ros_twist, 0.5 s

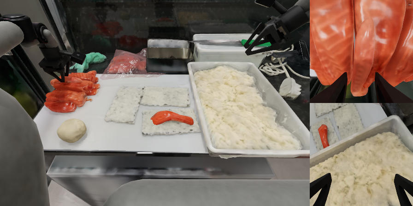R 528 -234 215, 10 64 -76, 90 -39 -21, 87. L 572 435 69, 1 5 -100, -100 -2 -1, 37. Base. Camera 66 60 444, 69 1 -72, 0 -100 0

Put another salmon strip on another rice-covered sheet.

right_twist: {linear: {x: 0.000, y: 0.000, z: 0.000}, angular: {x: 0.00, y: 0.00, z: 0.00}}
right_gripper: {position: 0.088}
left_twist: {linear: {x: -0.002, y: 0.001, z: -0.017}, angular: {x: 0.01, y: 0.00, z: -0.02}}
left_gripper: {position: 0.025}
cmd_vel: {linear: {x: 0.000, y: 0.000}, angular: {z: 0.000}}
